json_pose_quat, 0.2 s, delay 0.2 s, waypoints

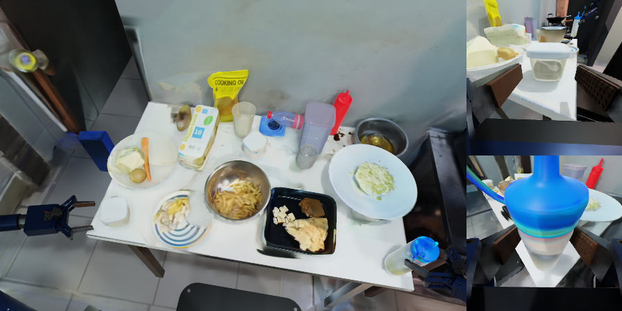R 320 -430 151, 57 69 -44, 77 -64 0, 63. L 320 497 49, 34 -92 -20, -94 -35 -1, 73. Camera 17 -1 931, 56 9 -82, 16 -99 0
{"right": {"position": [0.320, -0.430, 0.151], "rotation": [0.223, -0.768, -0.363, -0.479], "gripper": 0.063}, "left": {"position": [0.320, 0.497, 0.049], "rotation": [0.357, 0.635, -0.445, 0.521], "gripper": 0.073}}

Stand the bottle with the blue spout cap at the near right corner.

{"right": {"position": [0.319, -0.429, 0.125], "rotation": [0.223, -0.768, -0.362, -0.479], "gripper": 0.058}, "left": {"rotation": [0.356, 0.637, -0.445, 0.519], "gripper": 0.075}}
